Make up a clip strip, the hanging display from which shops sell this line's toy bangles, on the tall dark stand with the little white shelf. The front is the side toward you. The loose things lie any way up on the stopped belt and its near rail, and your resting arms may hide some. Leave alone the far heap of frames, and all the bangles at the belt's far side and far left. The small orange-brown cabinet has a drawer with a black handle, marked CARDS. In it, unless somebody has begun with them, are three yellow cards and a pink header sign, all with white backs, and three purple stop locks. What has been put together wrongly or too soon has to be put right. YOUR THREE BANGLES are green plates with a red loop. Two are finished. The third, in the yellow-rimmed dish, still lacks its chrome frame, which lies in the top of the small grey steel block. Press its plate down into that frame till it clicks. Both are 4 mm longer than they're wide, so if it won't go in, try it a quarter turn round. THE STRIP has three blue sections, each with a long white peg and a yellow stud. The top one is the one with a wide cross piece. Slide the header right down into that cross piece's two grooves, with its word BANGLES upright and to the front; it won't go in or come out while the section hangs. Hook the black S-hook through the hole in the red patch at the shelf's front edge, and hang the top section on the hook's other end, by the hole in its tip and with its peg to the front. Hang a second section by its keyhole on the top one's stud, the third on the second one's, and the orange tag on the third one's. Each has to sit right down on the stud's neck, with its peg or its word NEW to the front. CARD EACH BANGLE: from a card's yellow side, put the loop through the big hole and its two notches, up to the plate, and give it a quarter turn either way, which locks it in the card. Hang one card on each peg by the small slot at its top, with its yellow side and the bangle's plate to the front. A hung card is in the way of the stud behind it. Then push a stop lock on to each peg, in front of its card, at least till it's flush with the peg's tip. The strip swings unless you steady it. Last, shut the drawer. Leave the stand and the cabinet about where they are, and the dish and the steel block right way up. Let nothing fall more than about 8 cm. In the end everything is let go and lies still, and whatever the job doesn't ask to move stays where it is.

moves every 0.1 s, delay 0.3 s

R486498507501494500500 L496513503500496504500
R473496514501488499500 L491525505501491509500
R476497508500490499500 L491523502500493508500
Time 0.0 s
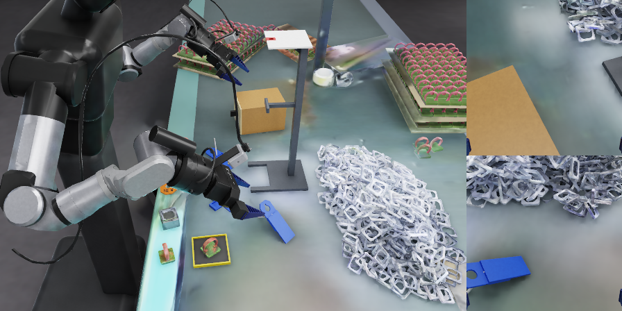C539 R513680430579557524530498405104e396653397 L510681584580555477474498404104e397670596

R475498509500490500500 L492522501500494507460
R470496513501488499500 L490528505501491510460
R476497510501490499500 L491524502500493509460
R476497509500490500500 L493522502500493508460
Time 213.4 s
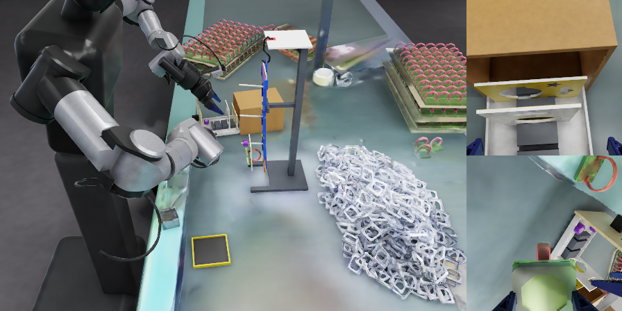C539 R476708518496569572442440554040e449635410 L487715588566574513517502401087e410629626

L502500506499497500500
L502499503
L501500502
hold
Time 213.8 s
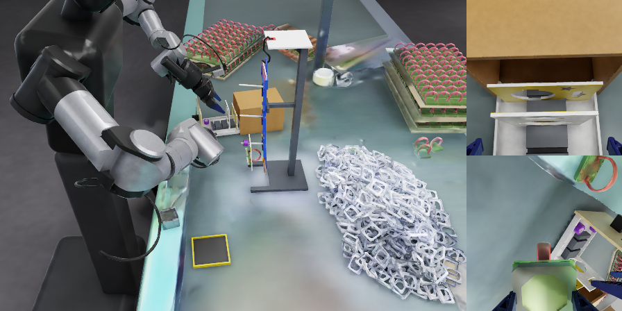C539 R476708518496569572442440554040e449635410 L488715590565574515521501402087e410629626

hold
hold
hold
L507508503500500501500
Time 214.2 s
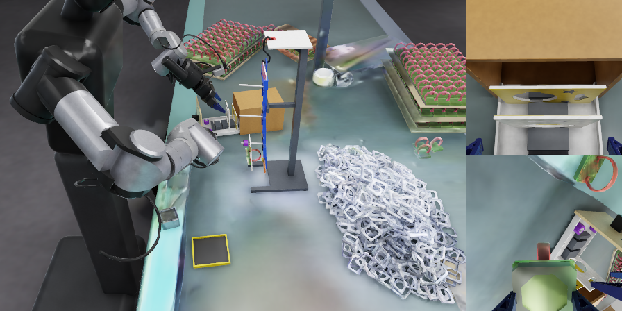C539 R476708518496569572442440554040e449635410 L488715591565574515521501402087e411629626

L514516504499500503500
L512514503
L509509503
L506509501
L507508501
L504505500500500500482
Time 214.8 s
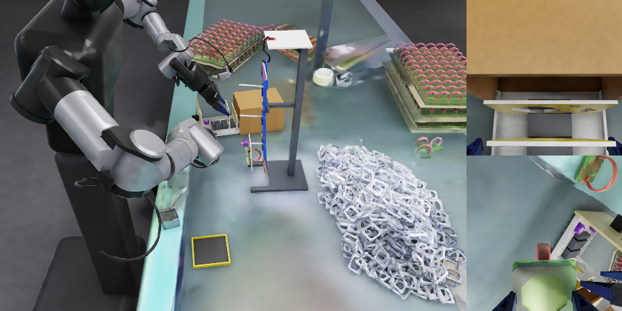C539 R476708518496569572442440554040e449635410 L493720592563576514521500402087e412632625

L501502500500500500482
L500501500500501500489
L500500500500501500495
L499500500500500500495
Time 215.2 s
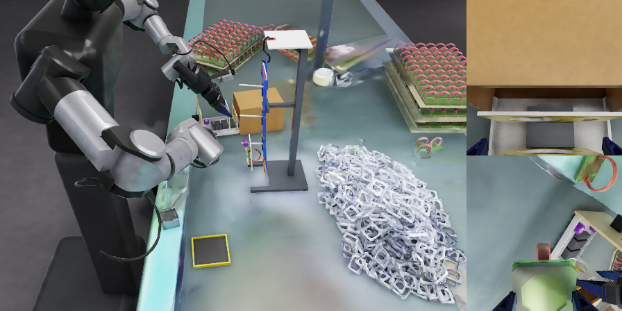C539 R476708518496569572442440554040e449635410 L495722593563576514522500402074e413633624

L499500500500500500495
L498500500501500498505
L498499500501500496500
L497500498501500496500
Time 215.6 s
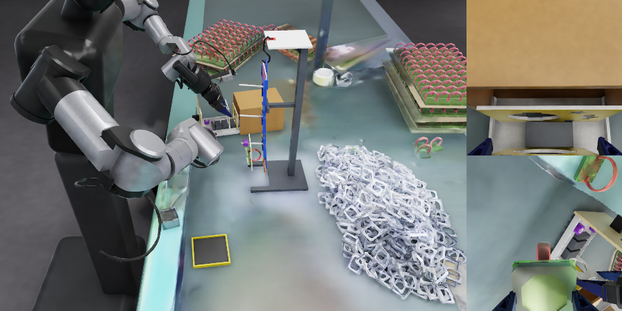C539 R476708518496569572442440554040e449635410 L495722592564576514521500402074e413634624

L497499498501500495500
L497494498
L499489499
L502484500
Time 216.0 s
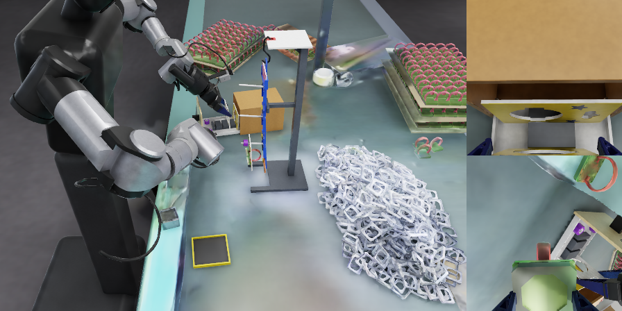C539 R476708518496569572442440554040e449635410 L494722593569571516521501402074e411634624

L503482500
L503488499
L504494499
L503496499
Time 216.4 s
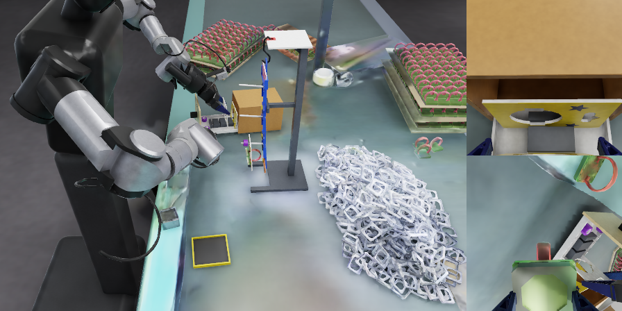C539 R476708518496569572442440554040e449635410 L493718593568571516521501402074e410633625

L503496499
L503496499
L503496499
L503497500
L502498500
hold
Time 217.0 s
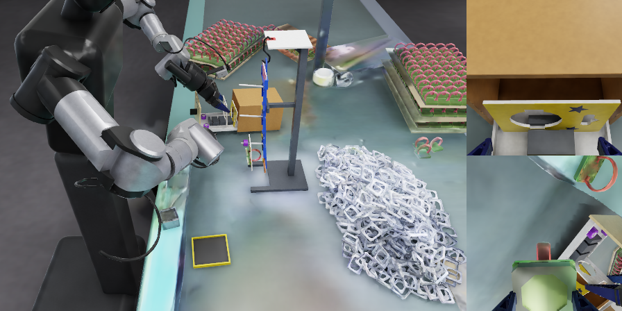C539 R476708518496569572442440554040e449635410 L493717592569571516521501402074e410632625

L498502500
L498502500
L499502500
hold
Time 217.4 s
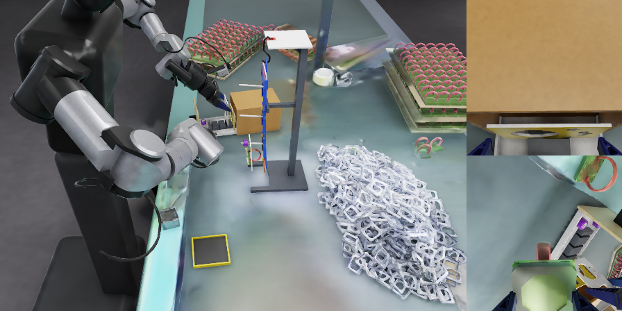C539 R476708518496569572442440554040e449635410 L494716592569570515521501402074e410631625

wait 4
R498494503505502495490 L499485500500501500490
R496488506510504491490 L499471500
R491488505512505492490 L500471493502508496490
R491488506513506492490 L496480484504515493490
R491488505514506492490 L490490483505516493490
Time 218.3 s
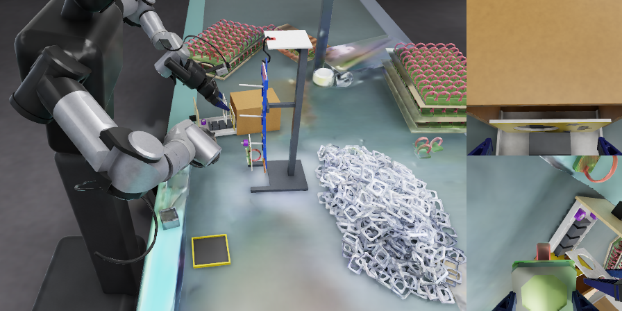C539 R476706520503564577438441552040e446636407 L493711593569571515521501402073e409628626

R492486506514506493490 L490494484506516493490
R493488505513506494490 L490496484505516493490
R494486507515506494490 L490495484505516493490
R493487506515505494490e501505504 L489496485505516494490
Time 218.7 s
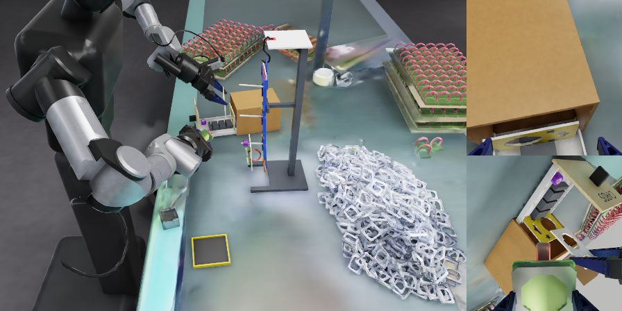C539 R474700522517546587435439545040e439641403 L492704586579562503498507400073e406623628

R492490505514504494490 L490496485505516494490
R493489506514502493490 L490495485506516493490
R494490506514501493490 L490495485506516493490e487497501
R497496503508500496490 L490496486505516494490
